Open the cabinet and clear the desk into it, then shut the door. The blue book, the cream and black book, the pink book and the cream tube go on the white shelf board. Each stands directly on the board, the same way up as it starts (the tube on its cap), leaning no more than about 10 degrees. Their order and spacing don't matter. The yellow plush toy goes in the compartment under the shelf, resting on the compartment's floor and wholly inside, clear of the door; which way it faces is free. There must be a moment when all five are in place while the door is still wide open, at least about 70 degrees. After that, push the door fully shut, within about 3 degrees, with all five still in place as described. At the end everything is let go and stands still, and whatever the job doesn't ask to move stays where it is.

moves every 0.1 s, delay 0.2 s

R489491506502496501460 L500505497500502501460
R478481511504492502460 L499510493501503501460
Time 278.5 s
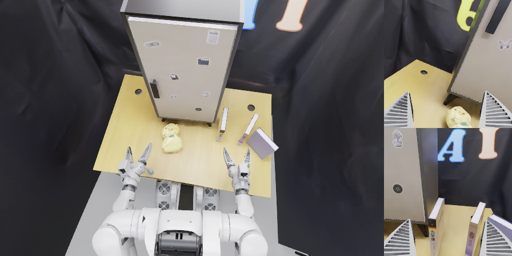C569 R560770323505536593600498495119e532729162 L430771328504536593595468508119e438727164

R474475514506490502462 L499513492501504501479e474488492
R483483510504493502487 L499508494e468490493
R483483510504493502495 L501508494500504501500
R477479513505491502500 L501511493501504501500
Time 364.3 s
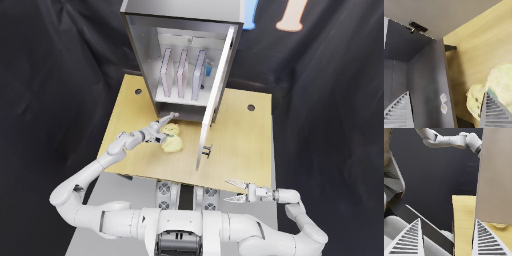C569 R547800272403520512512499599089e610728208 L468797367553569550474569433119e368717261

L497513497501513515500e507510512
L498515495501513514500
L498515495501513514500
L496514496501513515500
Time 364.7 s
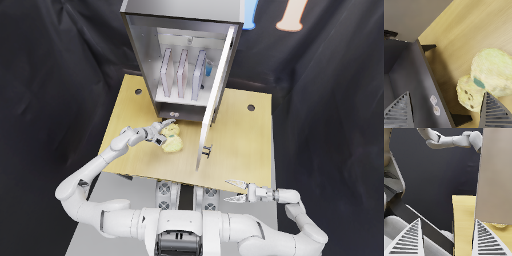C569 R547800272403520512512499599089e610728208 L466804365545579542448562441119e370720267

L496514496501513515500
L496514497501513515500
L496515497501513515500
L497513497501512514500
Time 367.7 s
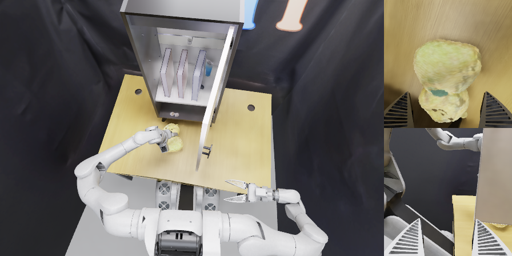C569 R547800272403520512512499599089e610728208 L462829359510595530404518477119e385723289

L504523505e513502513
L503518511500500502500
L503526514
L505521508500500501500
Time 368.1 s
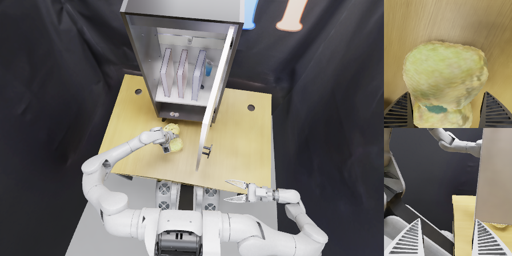C569 R547800272403520512512499599089e610728208 L462840360507596528404514477119e390726293

L503508502500500501460
L503501500500501500460
L501501499499500500460
L500501499499500500460
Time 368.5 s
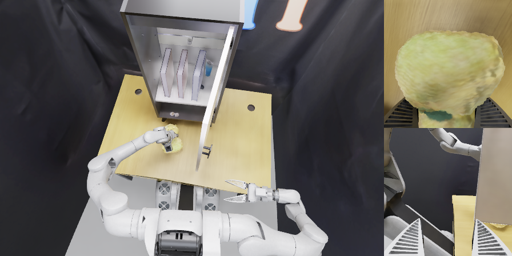C569 R547800272403520512512499599089e610728208 L463846364505596529404512477098e395728295

L501501498499500500460
L501501497499501500460
L501501497
L502482492
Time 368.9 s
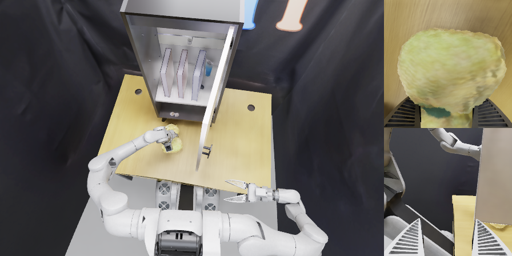C569 R547800272403520512512499599089e610728208 L463846364505596529404512477093e395728295

L504463487
L506452489
L505452489
L503471494e490483501
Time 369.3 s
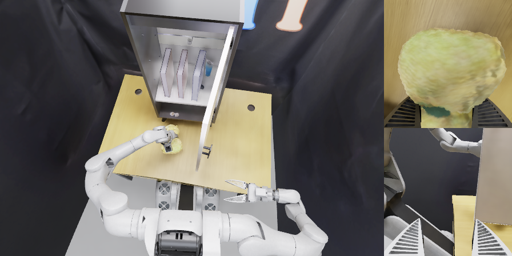C569 R547800272403520512512499599089e610728208 L464837360505596527403511478092e392726294

L502490499e496488503
L501495503
L503496502
L503498499
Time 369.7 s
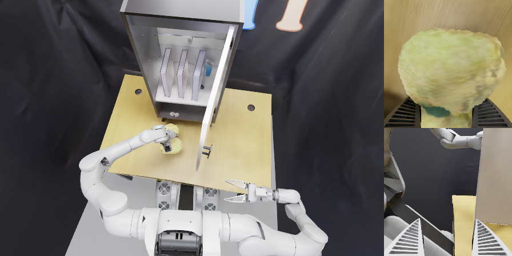C569 R547800272403520512512499599089e610728208 L464828358504596528403511478092e389721294

L503499499
hold
hold
hold
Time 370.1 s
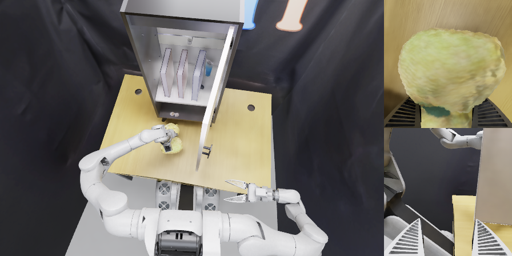C569 R547800272403520512512499599089e610728208 L464828358505596528403512477092e388720294

L502493504504496493490
L503487508508493486490
L498488507509492485490
L495490507509493486490
L496489507509493486490
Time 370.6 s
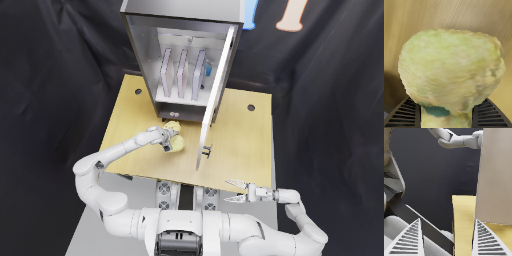C569 R547800272403520512512499599089e610728208 L468823361517592535408527473092e383719289

L495489507508492486490
L496489506508492486490
L497490505508492486490
L497491504508492485490
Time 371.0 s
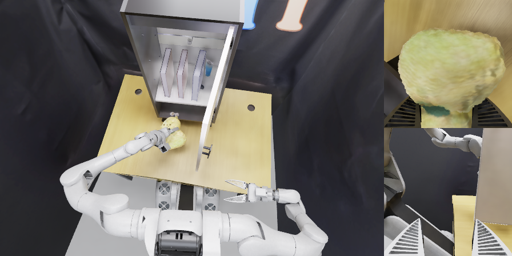C569 R547800272403520512512499599089e610728208 L468817365533581548420551469092e374716278

L497491504508492485490
L496492502508492485490
L496491502508492485490
L495492501508492485490
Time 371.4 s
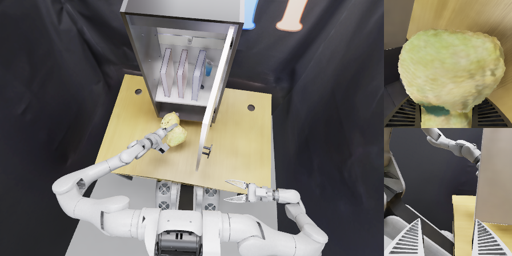C569 R547800272403520512512499599089e610728208 L469811368544565562438572469092e370715270

L495491501508493485490
L493494500507493485490
L491495501508492485490e502518484
L493494502508492485490e504524485
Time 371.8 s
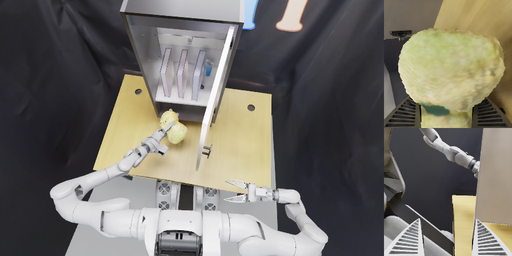C569 R547800272403520512512499599089e610728208 L469804370551545573460588473092e369718265

L496501497506493484490
L504501511505495488490
L511499525504496492490
L518496530502498495490
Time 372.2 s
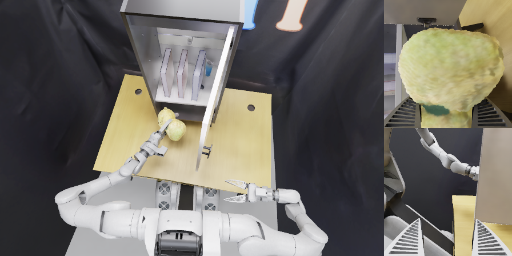C569 R547800272403520512512499599089e610728208 L466800373550526583483597480091e371726261

L520497531501500497490
L520498532
L520498532
L521497532e519517516
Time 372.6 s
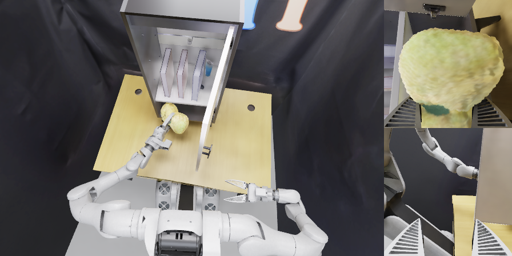C569 R547800272403520512512499599089e610728208 L472800384549521585490598482091e377735266

L521497532e520516517
L522498531
L521498531
L521497532
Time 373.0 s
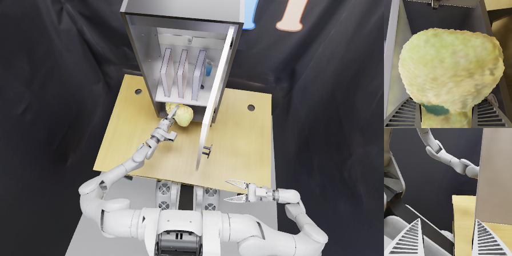C569 R547800272403520512512499599089e610728208 L479800397549520585490598482091e385740272

L521497532
L521497532
L519497528
L515497519
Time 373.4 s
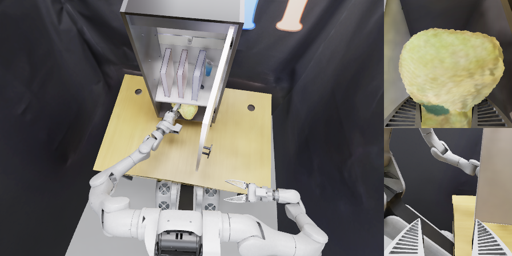C569 R547800272403520512512499599089e610728208 L486800409549520585491598482091e393743281

L513499515
L511502514
L511502513
L510500510
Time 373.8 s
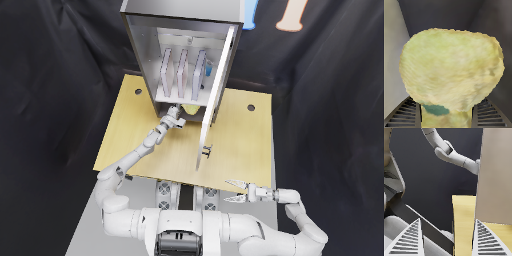C569 R547800272403520512512499599089e610728208 L491800418549520585491598482091e400743287

L508500507
L505503503
L504506500
L504507499
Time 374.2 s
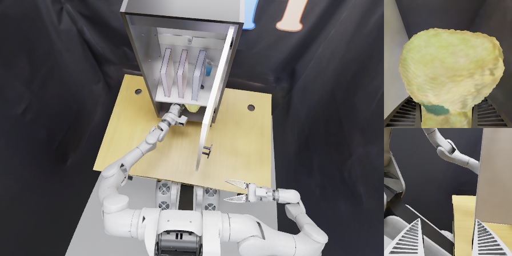C569 R547800272403520512512499599089e610728208 L494801421549520585491598482091e404743290

L504506499
L504506500
L504506500
L504504499
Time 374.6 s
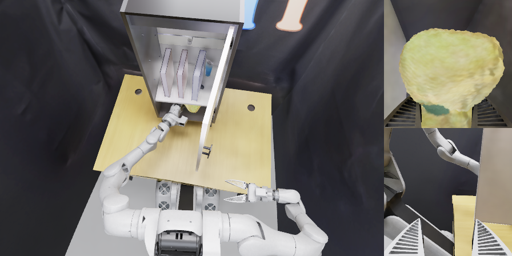C569 R547800272403520512512499599089e610728208 L494803422549520585491598482091e406743291

L503502498
L503501498
L503501498
L503501498
